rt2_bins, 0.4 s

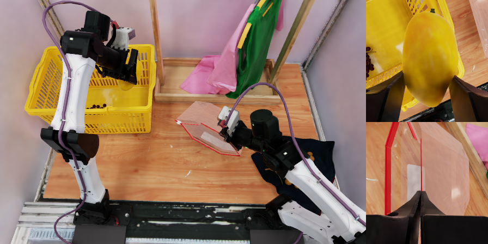R 233 -109 218, 53 71 -47, 84 -48 24, 1. L 385 209 314, 44 -34 -83, -39 -91 16, 60. Camera -167 0 971, 51 3 -86, 3 -100 -1

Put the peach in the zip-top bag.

0 128 128 128 128 128 128 255 108 96 129 111 139 116 114
